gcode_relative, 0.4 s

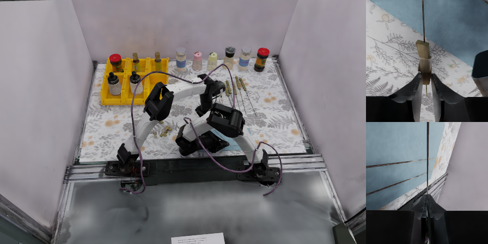R 135 -155 46, 54 -72 -43, 27 -34 90, 1. L 266 -51 58, -18 -15 -97, -65 76 1, 13. Camera -593 17 1155, 61 3 -79, 4 -100 0

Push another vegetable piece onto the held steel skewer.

T1 G91 G1 X0.0 Y0.0 Z0.0 A0.0 B0.0 C0.0 S0.0
T2 G91 G1 X-4.8 Y-3.4 Z-0.1 A0.1 B-0.2 C0.0 S23.7
